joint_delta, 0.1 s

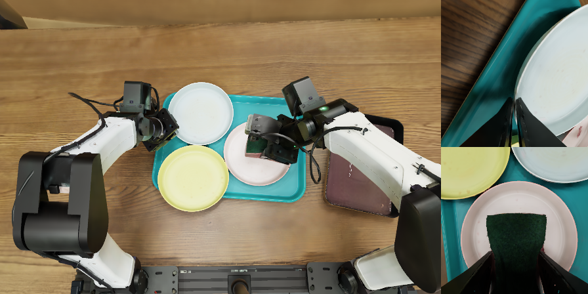R joints 20 99 63 -41 -22 -53, 307 -71 81, 7 42 -90, 97 -23 -3, 46. L joints -3 107 57 -20 17 -40, 379 174 27, 30 -32 -90, 47 -77 43, 2. Camera 67 37 788, 33 1 -95, -2 -100 -2

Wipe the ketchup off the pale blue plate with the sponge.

R500500500500500500494 L499488512492501499498
